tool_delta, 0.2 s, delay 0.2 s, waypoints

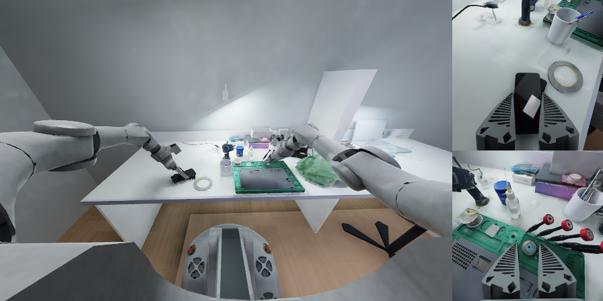R 300 534 752, -25 82 51, 90 1 43, 54. L -279 546 641, 38 90 23, 60 -5 -80, 71. Base. Camera 578, 0 50 87, 100 0 0

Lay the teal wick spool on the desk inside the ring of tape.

R504500503500501499501 L499500500500501500490 B500500500
